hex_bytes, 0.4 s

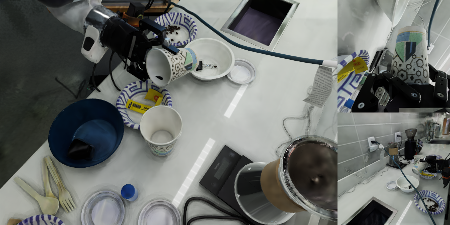R 6 409 332, 85 15 -51, 34 -90 29, 79. Camera 540, 0 89 46, 100 0 0

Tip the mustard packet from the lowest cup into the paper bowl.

81A84E77E8C7874514171
